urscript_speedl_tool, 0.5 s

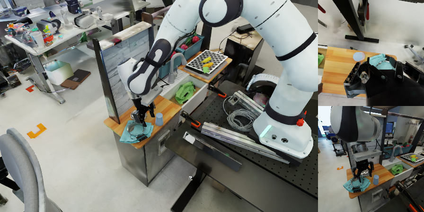R -55 805 699, 30 93 -21, -52 -3 -86, 72. Camera 898, 0 70 71, 100 0 0

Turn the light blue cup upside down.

speedl(in_tool([0.013, -0.026, 0.005, 0.55, 0.32, -0.97]), a=5)
rq_move(37)
